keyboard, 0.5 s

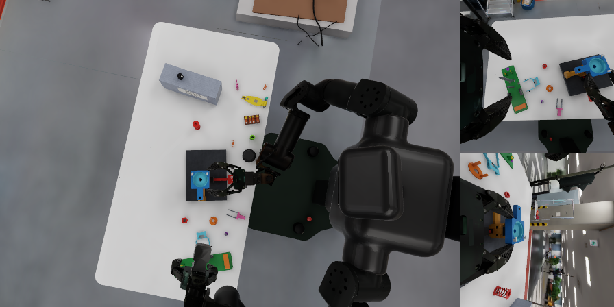R -92 1088 12, -99 16 -1, -1 0 100, 72. L -124 1029 -285, -13 98 12, 97 15 -21, 94. Camera 1193, 1 99 11, 100 -1 0

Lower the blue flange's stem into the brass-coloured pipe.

R> a1 f3 x42
